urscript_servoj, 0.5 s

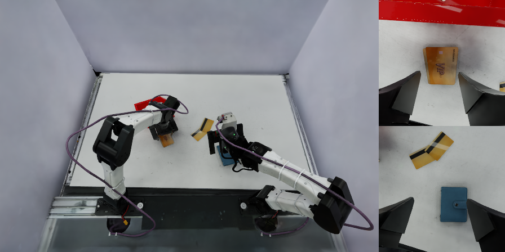R joints 45 62 42 -24 23 20, 247 -133 132, 75 20 -63, 26 -97 1, 95. L joints -31 111 78 -48 -15 -53, 332 133 31, 27 16 -95, 42 -91 -3, 67. Camera -164 9 946, 51 0 -86, 0 -100 0
servoj([0.7881, 1.0849, 0.7325, -0.4147, 0.4078, 0.3511]) # right
rq_move(0) # right
servoj([-0.5358, 1.9411, 1.3627, -0.8342, -0.2679, -0.9317]) # left
rq_move(75) # left

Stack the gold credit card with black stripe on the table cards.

servoj([-0.4400, 1.9497, 1.7665, -1.0644, -0.3322, -0.7719]) # left
rq_move(72) # left
